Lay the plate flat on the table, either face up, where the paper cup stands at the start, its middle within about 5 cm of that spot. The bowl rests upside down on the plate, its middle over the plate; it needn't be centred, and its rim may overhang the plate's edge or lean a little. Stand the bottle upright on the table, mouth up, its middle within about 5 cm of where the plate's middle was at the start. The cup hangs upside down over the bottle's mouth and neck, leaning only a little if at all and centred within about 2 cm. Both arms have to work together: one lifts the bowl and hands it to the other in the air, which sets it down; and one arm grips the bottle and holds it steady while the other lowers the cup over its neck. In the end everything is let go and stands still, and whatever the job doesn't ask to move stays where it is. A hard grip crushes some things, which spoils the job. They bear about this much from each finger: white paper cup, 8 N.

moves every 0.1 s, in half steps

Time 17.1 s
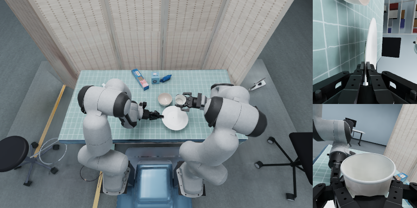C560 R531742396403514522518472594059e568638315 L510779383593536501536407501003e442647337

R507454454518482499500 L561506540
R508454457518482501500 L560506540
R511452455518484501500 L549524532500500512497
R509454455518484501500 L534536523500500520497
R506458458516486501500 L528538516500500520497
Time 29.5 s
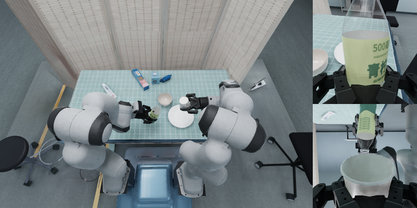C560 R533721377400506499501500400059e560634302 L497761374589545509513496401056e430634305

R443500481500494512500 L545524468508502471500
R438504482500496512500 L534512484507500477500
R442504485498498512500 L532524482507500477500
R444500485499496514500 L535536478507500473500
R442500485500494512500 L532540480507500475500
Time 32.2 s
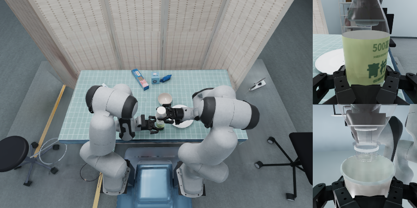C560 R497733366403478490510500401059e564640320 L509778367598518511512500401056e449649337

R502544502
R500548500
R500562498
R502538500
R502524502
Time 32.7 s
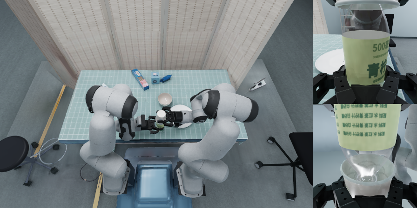C560 R497743366403478490510500401059e571646331 L509778367598518511512500401056e449649337

R500522500
R498532498
R502530500
R502522500
R500516500
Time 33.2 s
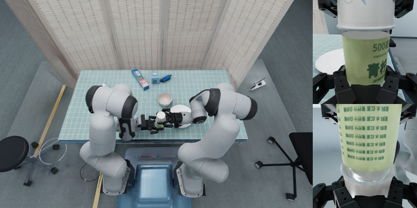C560 R497749366403479490510500401059e573650335 L509778367598518511512500401056e449649337

R500516498
R502518500
R502518500
R500512500
R500506500
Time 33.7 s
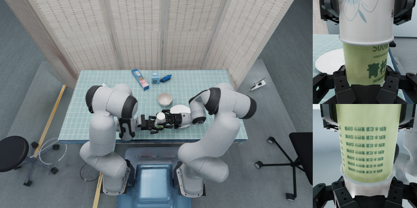C560 R497752366403479490510500401059e574652338 L509778367598518511512500401056e449649337

hold
R500502500500498498525
R500502498500498500525
R500500498500498500521
R502500500500500500512
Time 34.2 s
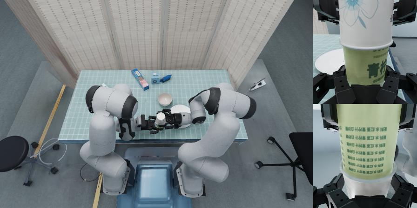C560 R497752366403479489511500401083e574652338 L509778367598518511512500401056e449649337

hold
hold
hold
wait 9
R530500504 L500500500502500498529
R560500505 L500500500502500498529
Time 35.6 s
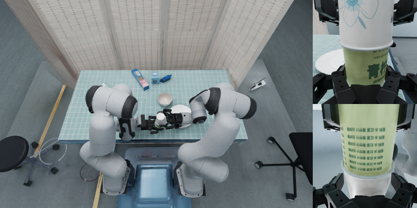C560 R501752366403479489511500401084e575652338 L509778367598518511511500401065e449649337

R582500510 L500500500500500498525
R554500504 L500500500500500500516
R542508506509502496460 L500500502500500500507
R549516511520504492460
R560516514520506490460
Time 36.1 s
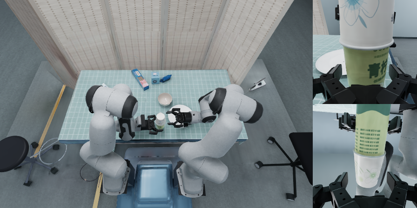C560 R517754369402484490509508401065e580652335 L509778367598518511511500401085e448649337

R549512509518506491460 L470494496
R529516506520506492465 L442488493
R527518507522506490475 L420480493
R521512506514504492486 L450482494
R522512504514504492495 L459484502497502506460
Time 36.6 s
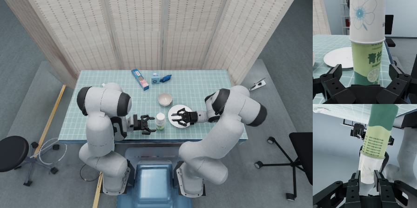C560 R525757371401492493505524403026e583651332 L496775366598518511512499401083e441646335

R523516507520504492500 L451482509495504513460
R533518510523504488500 L428472517495502515460
R525510507514502492500 L449476509497500507461
R519510506514502492500 L458484506494502511470
R521514506520502492500 L455484514493504517480
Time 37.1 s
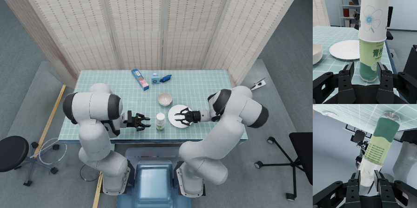C560 R531761373400501495505539408025e583650331 L483771369595530508510496401038e434640326

R533520508523504488500 L435466528492504521490
R526510505514502492500 L454472516494502511500
R522512504516502493500 L460484515493502515500
R525516509520500490500 L459486525492502519500
R535520511523502486500 L441470540491502525500
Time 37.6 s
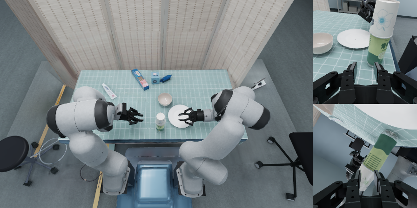C560 R539765375401511498508554416025e584650329 L470765376589546504509491401032e426635313

R521508506514502492500 L465476522494502511500
R520510504516502493500 L477490526493502515500
R527518507522500490500 L481492545492502521500
R537520509523500486500 L475482564491504527500
R535516509521500488500 L490482561490502520500
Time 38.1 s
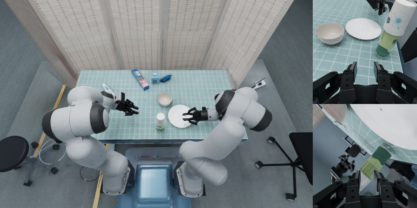C560 R547769377402520501513567427025e585649328 L462761388579561499509486401032e425634309

R529518508521498488500 L499496559492502523500
R531518510521498488500 L507498571492502523500
R521512506514500492500 L507496546493502515500
R521512506514500492500 L510500543495500513500
R523516507518496489500 L515502548495500517500
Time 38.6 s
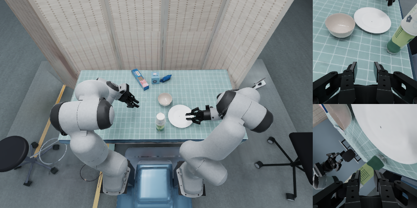C560 R553772379404528504520576439025e585649327 L463760401568573495511483402032e429636315

R533518510521496486500 L527500572492502523500
R521510506514498490500 L521502551493502513500
R522512504514498490500 L519506540495500513500
R525516507518496489500 L525504541495498517500
R535518511521496486500 L543504563493500525500
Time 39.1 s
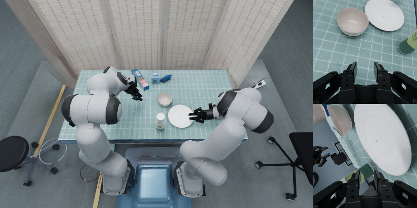C560 R560776382408538506530583453025e586649326 L470761415555583491514480403032e436639324

R521510506514498492500 L532508545493502515500
R520512504514498492500 L526512536495500515500
R525516507518496489500 L532510535495500517500
R535520511519494485500 L558512550493500523500
R521512506512496490500 L544514535495500515500
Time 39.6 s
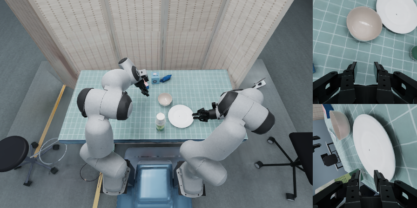C560 R567779384411545509540585466025e587649325 L481764426541590486517478404032e445645333

R519514508512496490500 L532514526495500513500
R525518507519494487500 L538510524495500517500
R535520511519494485500 L565516535493500523500
R523512507512496492500 L552516526497500516500
R521514506512494492500 L536514523497500514500
